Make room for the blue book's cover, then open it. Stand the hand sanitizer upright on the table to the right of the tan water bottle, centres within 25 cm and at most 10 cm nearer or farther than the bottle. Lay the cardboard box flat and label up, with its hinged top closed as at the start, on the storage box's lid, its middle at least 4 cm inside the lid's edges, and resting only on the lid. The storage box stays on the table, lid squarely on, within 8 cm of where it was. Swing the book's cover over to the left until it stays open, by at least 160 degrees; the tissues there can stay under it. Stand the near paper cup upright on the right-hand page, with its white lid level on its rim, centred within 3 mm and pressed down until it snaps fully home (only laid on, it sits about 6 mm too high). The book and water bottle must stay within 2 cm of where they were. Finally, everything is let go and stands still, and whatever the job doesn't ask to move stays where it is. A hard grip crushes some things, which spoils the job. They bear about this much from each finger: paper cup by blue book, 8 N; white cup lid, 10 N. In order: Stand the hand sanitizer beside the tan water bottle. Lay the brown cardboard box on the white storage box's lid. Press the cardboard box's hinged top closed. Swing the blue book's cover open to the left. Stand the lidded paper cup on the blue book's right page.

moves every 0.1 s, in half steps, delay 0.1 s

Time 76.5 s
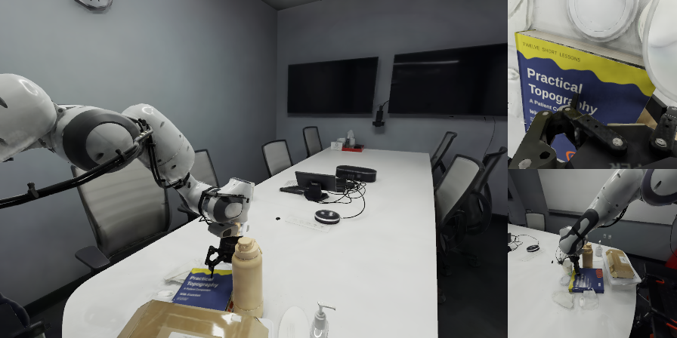C515 R472651429482597484598518502088e424517362

R466424504500500512500
R458414503500498512500
R452410502502498514500
R441404498505492515500
R432402495507488515500
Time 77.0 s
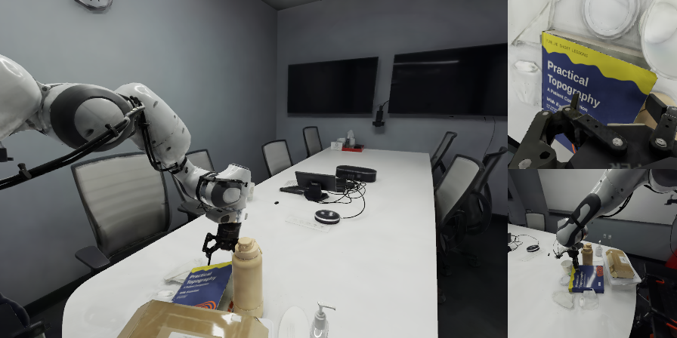C515 R469639430481597485598520502088e422507360

R440428492505488515500
R452454490502492514500
R464480490500494512500
R474496490500494512500
R478504492500496510500
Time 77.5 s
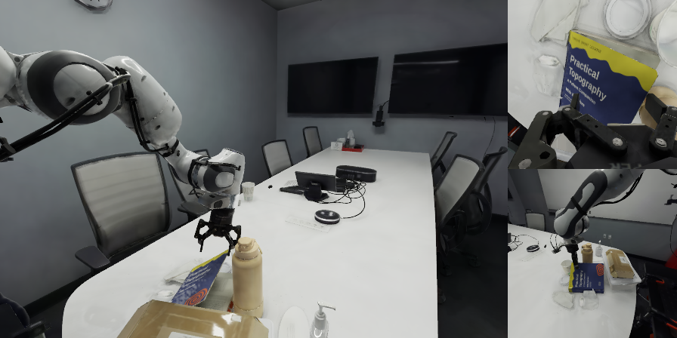C515 R464627430479597486597522505088e420497357

R481504493500496510500
R491500497501496508500
R500496502
R507494505
R507496505
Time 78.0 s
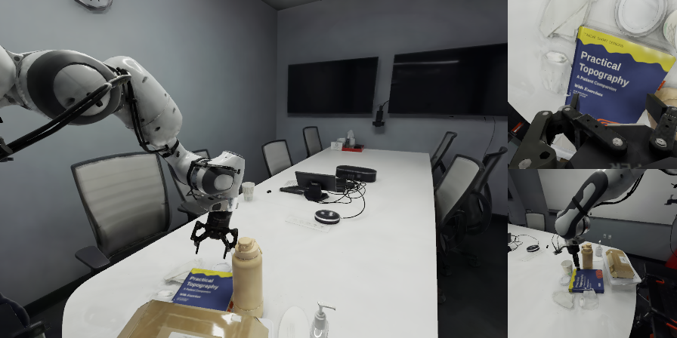C515 R460628429475596486596526507088e421497357

R505496507
R503496508
R503500506
hold
hold
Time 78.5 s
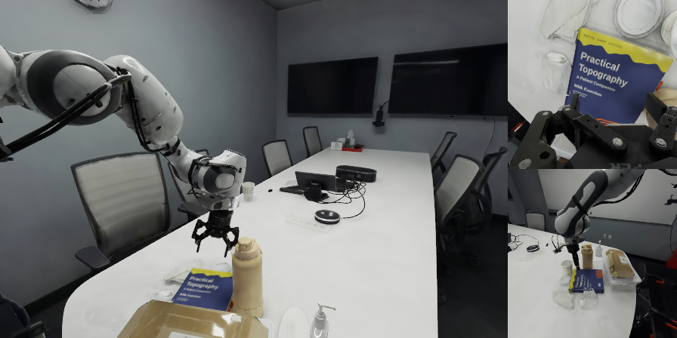C515 R461627429475596486596527508088e421497356

R500504500
R500504500
R500504500
R500504500
R500504500
R500504500
hold
hold
hold
R504500501
R504500501
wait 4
R524518498497504494500
R550536496494506491500
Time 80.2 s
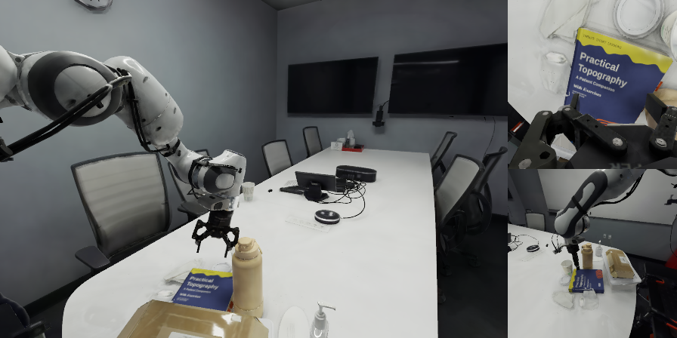C515 R461628429475596486596526507088e421498357

R548536496494504491500
R558550496494504491500
R562560498492504489500
R553548499494504489500
R542560499494502491500
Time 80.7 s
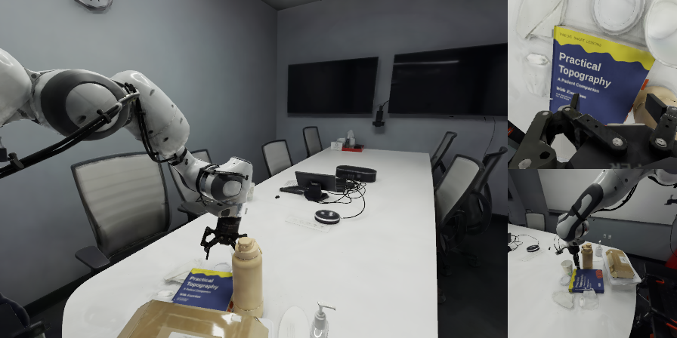C515 R470635428478596485597523503088e423504359

R532566499495500493500
R524556500497498494500
R520556501497498494500
R518552501499498494500
R519540503499498494500
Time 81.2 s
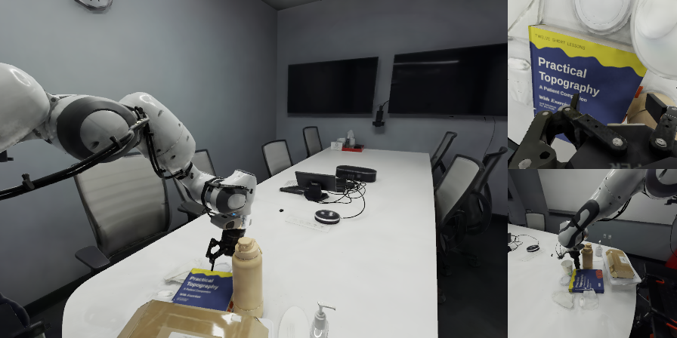C515 R473645428479596483598522501088e425514361

R517538503499498494500
R517534503501498494500
R517532503501496494500
R516524501501496494500
R517522503501496494500
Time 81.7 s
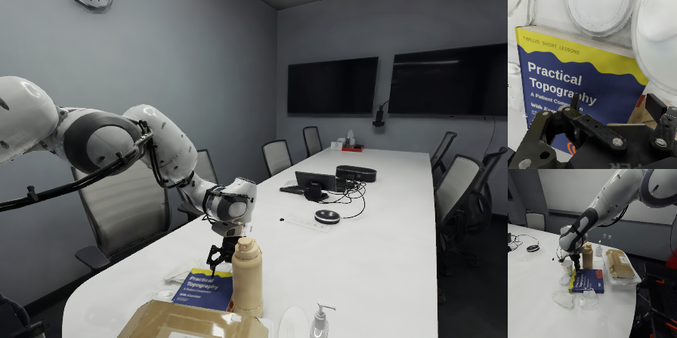C515 R473651428478596483597522501088e425519362

R515520504501498494500
R515522504501498494500
R514524502501498494500
R514524502501498494500
R515518504501498494500
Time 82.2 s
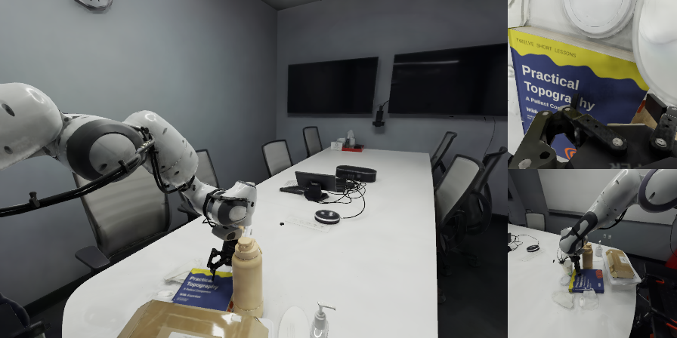C515 R473654428478596482597522501088e425522362

R515512504501498494500
R515508504501498494500
R514504502501498494500
R514504502501498494500
R512504502501498494500
